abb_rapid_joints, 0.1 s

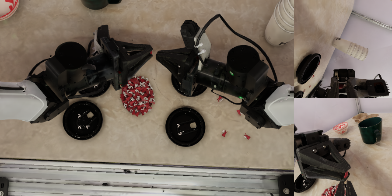R joints 45 105 34 58 -20 17, 279 -40 109, 41 89 -21, 81 -46 -36, 5. L joints -49 112 44 57 15 -108, 291 -5 106, 42 -89 -20, 42 -1 91, 13. Camera 1 6 860, 24 -2 -97, -1 -100 1
T_ROB_R: MoveAbsJ [44.9,104.8,33.7,58.3,-19.6,17.3], vmax, fine, tool0;
T_ROB_R: g_MoveTo 5.0;
T_ROB_L: MoveAbsJ [-49.1,112.4,43.6,56.9,15.3,-108.3], vmax, fine, tool0;
T_ROB_L: g_MoveTo 13.2;

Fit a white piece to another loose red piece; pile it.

T_ROB_R: MoveAbsJ [45.5,104.6,34.2,58.1,-18.8,17.3], vmax, fine, tool0;
T_ROB_R: g_MoveTo 2.0;
T_ROB_L: MoveAbsJ [-49.1,112.4,43.6,56.9,15.2,-108.3], vmax, fine, tool0;
T_ROB_L: g_MoveTo 10.5;
